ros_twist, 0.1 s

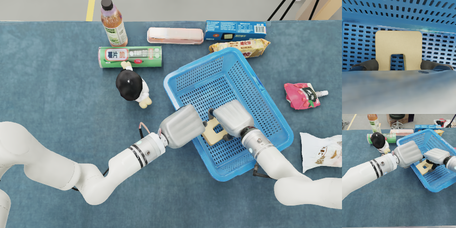R 354 -169 22, -14 25 -96, 83 55 2, 55, tips -12 90 127, -27 140 144, -30 80 95, -44 83 74, -59 83 63. L 334 -72 95, 13 -24 -96, 44 -85 27, 15, tips -3 99 112, 16 119 144, 25 82 91, 38 85 75, 54 87 61. Camera 167 -4 841, 27 -2 -96, 0 -100 2

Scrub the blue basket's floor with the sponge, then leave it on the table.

right_twist: {linear: {x: 0.018, y: -0.120, z: 0.002}, angular: {x: 0.01, y: 0.06, z: -0.07}}
right_gripper: {position: 0.007}
right_thumb: {thumb_x: 0.000, thumb_y: 0.000, thumb_z: 0.000}
right_index: {index_x: 0.000, index_y: 0.000, index_z: 0.000}
right_middle: {middle_x: 0.000, middle_y: 0.000, middle_z: 0.000}
right_ring: {ring_x: 0.000, ring_y: 0.000, ring_z: 0.000}
right_little: {little_x: 0.000, little_y: 0.000, little_z: 0.000}
left_twist: {linear: {x: 0.000, y: 0.000, z: 0.000}, angular: {x: 0.00, y: 0.00, z: 0.00}}
left_gripper: {position: 0.000}
left_thumb: {thumb_x: 0.000, thumb_y: 0.000, thumb_z: 0.000}
left_index: {index_x: 0.000, index_y: 0.000, index_z: 0.000}
left_middle: {middle_x: 0.000, middle_y: 0.000, middle_z: 0.000}
left_ring: {ring_x: 0.000, ring_y: 0.000, ring_z: 0.000}
left_little: {little_x: 0.000, little_y: 0.000, little_z: 0.000}
